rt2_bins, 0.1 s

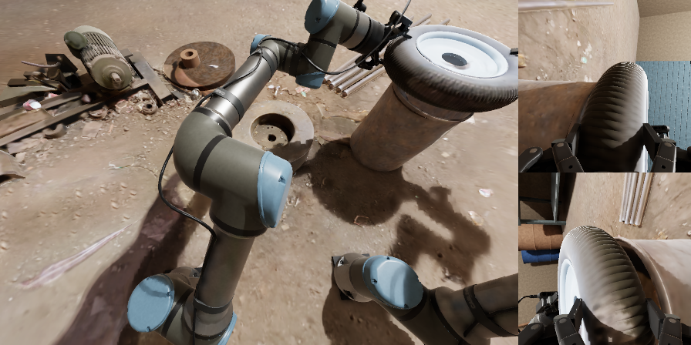R 517 -707 416, 56 68 -48, -32 -36 -88, 73. L 619 -429 415, 13 -91 -38, 8 -37 92, 74. Camera 63 28 772, 44 -2 -90, -7 -100 -1

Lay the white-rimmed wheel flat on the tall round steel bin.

0 128 128 126 128 128 128 71 128 128 126 128 128 128 70
